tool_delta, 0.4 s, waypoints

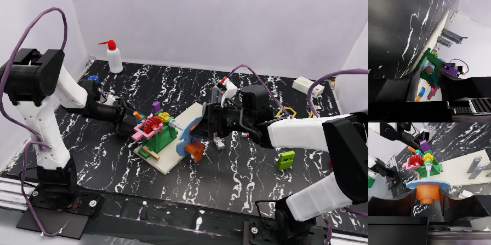R 50 582 585, -79 34 51, 61 40 69, 61. L -152 659 691, 87 44 24, 33 -86 38, 48. Camera 716, 0 69 72, 100 0 0

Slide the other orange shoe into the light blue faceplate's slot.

R503502503500501500459 L500500500500500500501
